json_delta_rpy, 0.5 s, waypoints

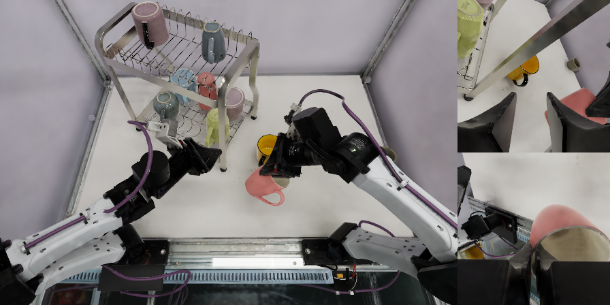R 172 -79 230, 33 59 -74, 0 -78 -63, 4. L 229 61 236, 79 -59 -16, -37 -67 65, 36. Camera -126 2 848, 50 2 -87, 0 -100 -2

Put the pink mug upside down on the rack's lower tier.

{"right": {"position": {"x": 26.3, "y": -4.9, "z": 70.6}, "rotation": {"roll": 26.9, "pitch": 4.4, "yaw": -9.5}, "grip": 0.00}, "left": {"position": {"x": -36.7, "y": -21.4, "z": 25.4}, "rotation": {"roll": -21.8, "pitch": 10.6, "yaw": 3.6}, "grip": 0.41}}
